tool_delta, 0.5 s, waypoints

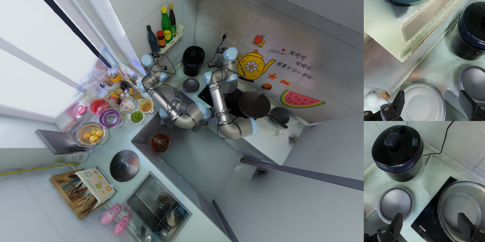R 287 778 701, -1 87 50, 100 1 -1, 88. L -218 818 717, 9 85 52, 100 -9 -3, 88. Camera 1220, -2 97 25, 100 2 0

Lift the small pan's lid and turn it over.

L403574632466497472500
